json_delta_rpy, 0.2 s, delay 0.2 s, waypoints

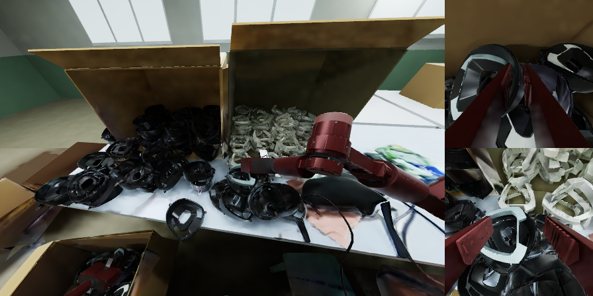R 649 -119 911, 64 17 -75, 8 -99 -15, 63. L 421 654 279, 60 -12 -79, -17 -99 2, 12. Base. Camera 320 0 1305, 74 2 -67, 1 -100 -2

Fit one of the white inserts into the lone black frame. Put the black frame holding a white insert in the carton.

{"right": {"position": {"x": 0.0, "y": 0.0, "z": -0.2}, "rotation": {"roll": 0.0, "pitch": 0.1, "yaw": 0.0}}, "left": {"position": {"x": 1.8, "y": 0.8, "z": -3.5}, "rotation": {"roll": -0.2, "pitch": 0.0, "yaw": 0.0}, "grip": 0.00}, "base": {"forward": -0.4, "left": 0.2, "turn_left": 0.0}}
